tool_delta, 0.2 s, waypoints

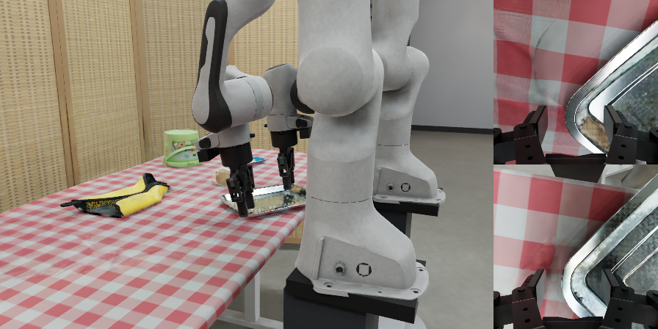R 120 357 1254, 12 99 -1, -26 2 -97, 49. L -4 354 1025, 18 98 -5, 27 0 96, 50. Camera 385, 0 24 97, 100 1 0

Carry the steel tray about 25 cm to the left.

R494498505498501501501 L498501507500499500499
